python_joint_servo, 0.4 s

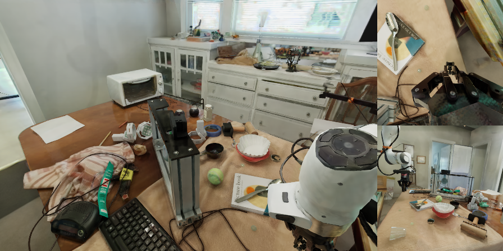R joints 33 7 5 -157 -15 149 -6, 272 197 95, -9 -21 -97, -84 54 -4, 23. Camera 381 537 573, 46 -73 -51, -85 -53 -1
arm.servo_j([0.568, 0.115, 0.085, -2.734, -0.260, 2.608, -0.104])
arm.gripper.move(0.023)

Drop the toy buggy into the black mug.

arm.servo_j([0.392, 0.088, -0.072, -2.659, -0.372, 2.656, -0.297])
arm.gripper.move(0.000)
